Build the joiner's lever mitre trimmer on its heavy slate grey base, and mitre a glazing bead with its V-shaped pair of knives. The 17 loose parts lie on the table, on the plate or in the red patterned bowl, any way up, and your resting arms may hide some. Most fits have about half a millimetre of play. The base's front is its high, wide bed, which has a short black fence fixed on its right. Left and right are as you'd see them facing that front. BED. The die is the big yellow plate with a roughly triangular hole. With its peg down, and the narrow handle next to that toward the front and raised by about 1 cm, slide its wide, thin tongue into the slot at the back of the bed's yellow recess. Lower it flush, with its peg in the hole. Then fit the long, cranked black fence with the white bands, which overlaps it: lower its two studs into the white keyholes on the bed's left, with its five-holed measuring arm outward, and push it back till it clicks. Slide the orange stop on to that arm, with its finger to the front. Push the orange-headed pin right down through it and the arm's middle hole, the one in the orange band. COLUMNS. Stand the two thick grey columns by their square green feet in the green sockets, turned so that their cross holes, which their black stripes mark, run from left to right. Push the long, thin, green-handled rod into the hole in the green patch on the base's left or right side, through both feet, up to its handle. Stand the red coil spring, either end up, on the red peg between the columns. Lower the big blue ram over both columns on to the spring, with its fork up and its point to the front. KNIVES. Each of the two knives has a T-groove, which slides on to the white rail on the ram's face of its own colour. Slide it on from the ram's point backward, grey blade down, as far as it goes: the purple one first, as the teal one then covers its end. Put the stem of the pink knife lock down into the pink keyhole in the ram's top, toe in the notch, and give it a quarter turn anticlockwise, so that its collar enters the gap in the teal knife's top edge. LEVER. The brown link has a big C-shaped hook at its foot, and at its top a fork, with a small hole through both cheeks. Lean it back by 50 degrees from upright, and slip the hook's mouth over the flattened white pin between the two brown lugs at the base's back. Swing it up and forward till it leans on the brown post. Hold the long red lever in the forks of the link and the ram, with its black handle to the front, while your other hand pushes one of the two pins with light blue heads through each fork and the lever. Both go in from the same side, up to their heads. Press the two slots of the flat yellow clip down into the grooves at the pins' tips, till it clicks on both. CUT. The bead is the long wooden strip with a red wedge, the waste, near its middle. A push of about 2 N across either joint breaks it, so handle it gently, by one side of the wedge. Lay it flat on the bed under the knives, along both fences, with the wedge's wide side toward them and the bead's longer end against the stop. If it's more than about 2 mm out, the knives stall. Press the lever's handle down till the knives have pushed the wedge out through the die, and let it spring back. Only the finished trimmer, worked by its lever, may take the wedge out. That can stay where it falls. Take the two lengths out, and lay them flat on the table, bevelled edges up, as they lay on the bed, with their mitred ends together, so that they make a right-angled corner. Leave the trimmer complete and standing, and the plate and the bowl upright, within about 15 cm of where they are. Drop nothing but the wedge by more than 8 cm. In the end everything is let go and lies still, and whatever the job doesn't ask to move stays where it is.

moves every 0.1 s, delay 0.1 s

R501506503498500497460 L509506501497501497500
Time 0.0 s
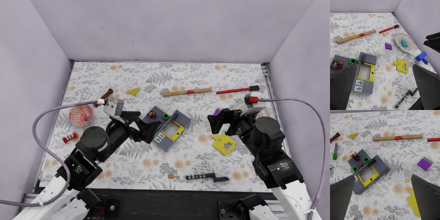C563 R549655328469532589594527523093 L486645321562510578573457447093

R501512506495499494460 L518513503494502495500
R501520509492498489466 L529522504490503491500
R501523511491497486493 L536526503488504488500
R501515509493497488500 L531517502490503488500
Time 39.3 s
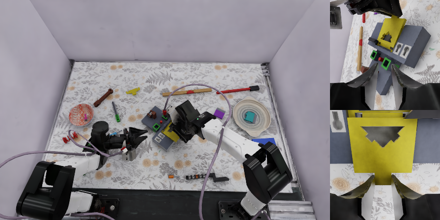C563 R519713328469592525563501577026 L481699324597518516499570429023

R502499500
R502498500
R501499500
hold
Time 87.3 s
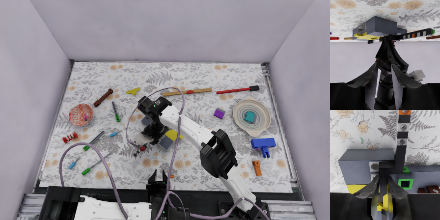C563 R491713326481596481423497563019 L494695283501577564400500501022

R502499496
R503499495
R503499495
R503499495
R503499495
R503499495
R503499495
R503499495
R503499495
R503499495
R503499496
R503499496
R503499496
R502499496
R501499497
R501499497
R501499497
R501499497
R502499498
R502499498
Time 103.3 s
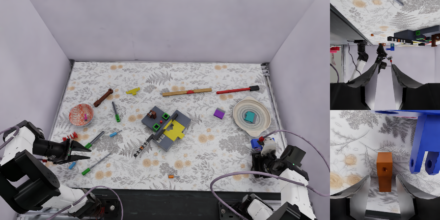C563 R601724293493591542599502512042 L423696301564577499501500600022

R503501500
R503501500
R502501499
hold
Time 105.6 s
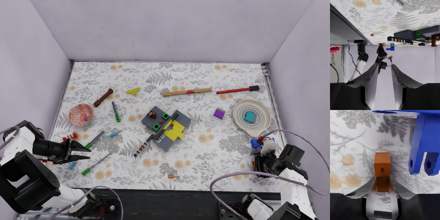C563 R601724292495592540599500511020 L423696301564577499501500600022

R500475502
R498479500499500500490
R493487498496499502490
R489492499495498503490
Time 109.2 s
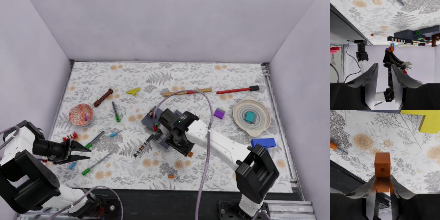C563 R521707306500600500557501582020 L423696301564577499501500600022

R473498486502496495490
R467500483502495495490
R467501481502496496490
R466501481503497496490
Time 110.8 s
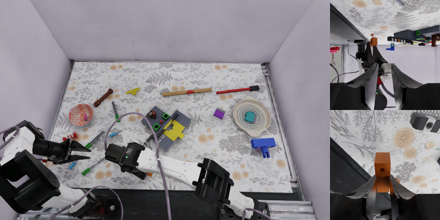C563 R478712287495600508548495588020 L423696301564577499501500600022

R468502511505510510490
R470502514504510511490
R474501515504510510490
R478500516503509509490
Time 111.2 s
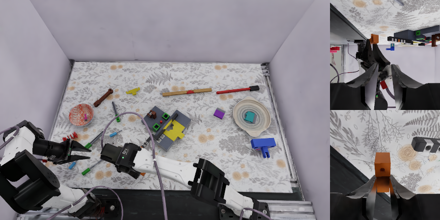C563 R471713289488599511555497584020 L423696301564577499501500600022

R481499516503508508490
R483499517503507507490
R490498518503506505490
R494498518502505504490
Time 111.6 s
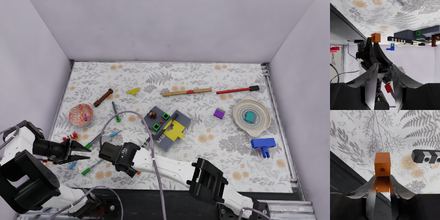C563 R467714291483598513559499581020 L423696301564577499501500600022

R497498516502504503490
R498498515502503503490
R500498514502502502490
R500498511502501502490
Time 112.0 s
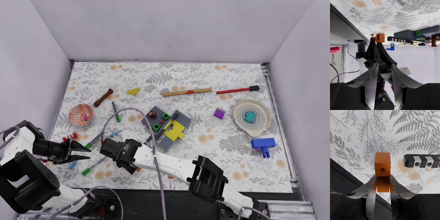C563 R466714294482597514562500579020 L423696301564577499501500600022

R502499511
R503499511
R503499509
R503498508
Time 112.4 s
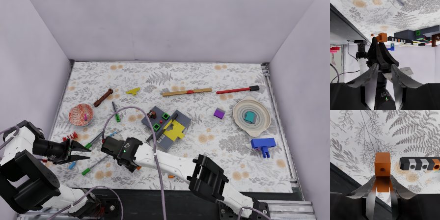C563 R467714296482597515563500578020 L423696301564577499501500600022

R501496506
R501496505
R501496505
R501496505
R501496505
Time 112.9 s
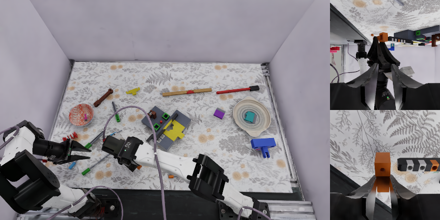C563 R467715296482597515563500578020 L423696301564577499501500600022

R501496504
R500495503
R500495501
R499494500
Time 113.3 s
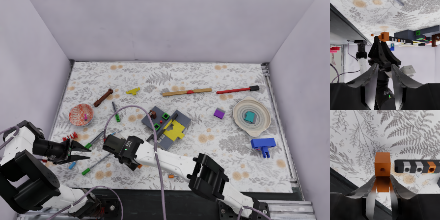C563 R467715297482597515562499578020 L423696301564577499501500600022

R500494500
R499494500
R499495500
R500498500
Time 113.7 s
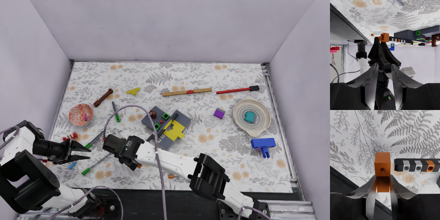C563 R467714297481597516562500578020 L423696301564577499501500600022

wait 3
R500502499
R501503499500501498490
R501504498
R501504498
R502505498
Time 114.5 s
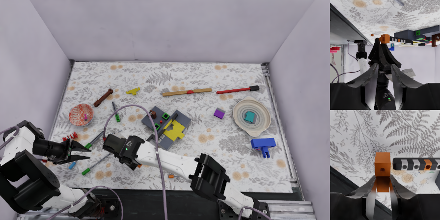C563 R467713298481597517562499578020 L423696301564577499501500600022

R502504499
R502504499
R502504499
R501504498
R502504499
R502504499
R502504499
R502504499
R502504499
R502504499
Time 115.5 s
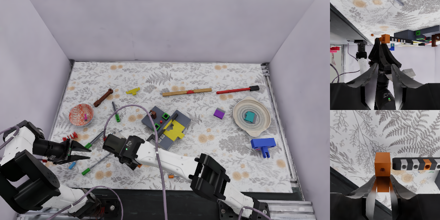C563 R467713298481597517563499578020 L423696301564577499501500600022

R501504499
R501504499
R501503500
R500503500
R500503500
R500503500
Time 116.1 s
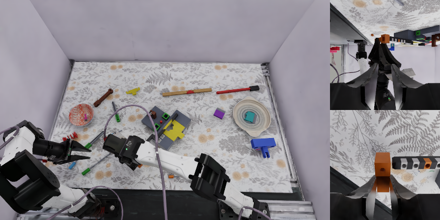C563 R468714298482597517563499578020 L423696301564577499501500600022

R500503500
hold
hold
hold
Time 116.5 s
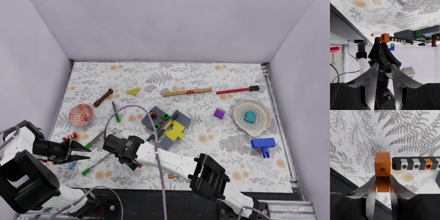C563 R468714298482597516563498578020 L423696301564577499501500600022

R500501501
R500501502500499500490
R500501502
hold
R500500501
R500499502
R500499503
R501499503
R501499503
R501499504
R502499504
R502499505
R502499505
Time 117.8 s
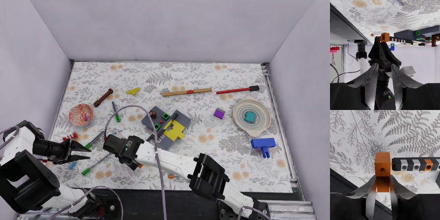C563 R468715298483597516563498577020 L423696301564577499501500600022

R502499504
R502499503
R502499503
R501498503
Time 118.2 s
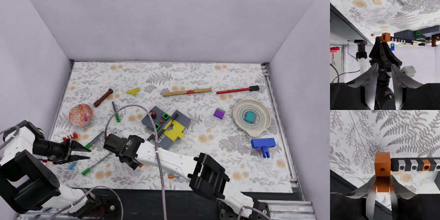C563 R469715298483597516563498578020 L423696301564577499501500600022

R501498502
R501498502
R501498502
R501496503
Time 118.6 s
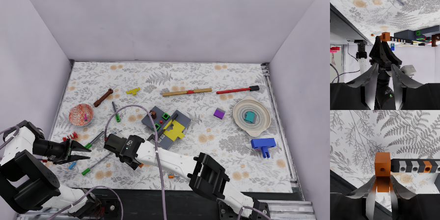C563 R469715298483597515562499579020 L423696301564577499501500600022

R501496503
R501496502
R501496502
R501496502
R501496502
R501497502
R501497502
R501497502
R501497502
R501497502
R501497502
R501498501
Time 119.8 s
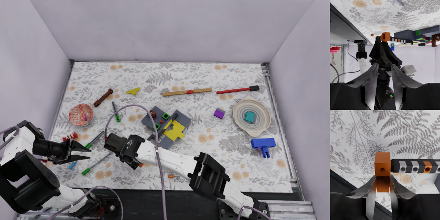C563 R469715298482597515562499579020 L423696301564577499501500600022

R501498501
R501498501
hold
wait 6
R501501502
